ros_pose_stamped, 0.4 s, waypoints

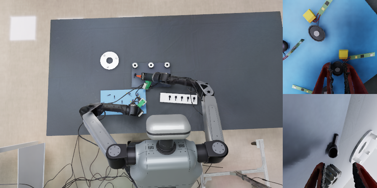R 497 112 50, 26 72 -64, -10 68 73, 27. L 259 142 16, 11 -11 -99, -72 -69 -1, 12. Camera 170 116 1482, 13 -1 -99, -4 -100 0
right_pose: {position: {x: 0.4970, y: 0.1119, z: 0.0496}, orientation: {x: 0.006, y: 0.906, z: 0.400, w: 0.140}}
right_gripper: {position: 0.0274}
left_pose: {position: {x: 0.2595, y: 0.1417, z: 0.0159}, orientation: {x: 0.917, y: -0.391, z: 0.074, w: 0.027}}
left_gripper: {position: 0.0123}

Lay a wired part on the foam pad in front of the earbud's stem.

right_pose: {position: {x: 0.4584, y: 0.0637, z: 0.0604}, orientation: {x: 0.014, y: 0.938, z: 0.326, w: 0.112}}
right_gripper: {position: 0.0282}
left_pose: {position: {x: 0.2899, y: 0.1413, z: 0.0480}, orientation: {x: 0.972, y: -0.224, z: 0.055, w: 0.033}}
left_gripper: {position: 0.0000}
